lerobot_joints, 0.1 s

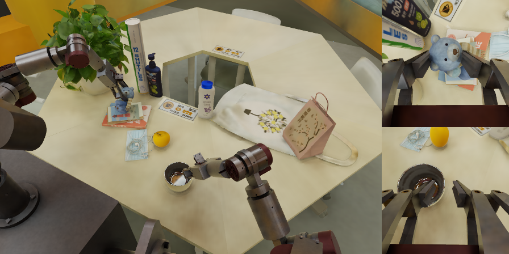R joints 143 -73 -118 -94 48 89 -1, 405 -66 77, 34 52 -78, 84 -54 0, 37. L joints 16 50 -27 -74 -64 78 12, 607 386 126, 40 -11 -91, -80 -53 -28, 55. Camera -93 -320 897, 61 32 -73, 46 -89 0
{"right_j1.pos": 142.6, "right_j2.pos": -72.9, "right_j3.pos": -118.2, "right_j4.pos": -94.2, "right_j5.pos": 48.4, "right_j6.pos": 89.0, "right_j7.pos": -0.8, "right_grip.pos": 45, "left_j1.pos": 16.0, "left_j2.pos": 50.2, "left_j3.pos": -27.1, "left_j4.pos": -74.4, "left_j5.pos": -64.0, "left_j6.pos": 78.4, "left_j7.pos": 11.8, "left_grip.pos": 67}

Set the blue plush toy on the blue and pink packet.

{"right_j1.pos": 141.4, "right_j2.pos": -73.8, "right_j3.pos": -119.8, "right_j4.pos": -91.3, "right_j5.pos": 47.1, "right_j6.pos": 85.3, "right_j7.pos": -2.1, "right_grip.pos": 46, "left_j1.pos": 17.2, "left_j2.pos": 50.3, "left_j3.pos": -26.8, "left_j4.pos": -74.5, "left_j5.pos": -63.4, "left_j6.pos": 77.3, "left_j7.pos": 11.4, "left_grip.pos": 43}
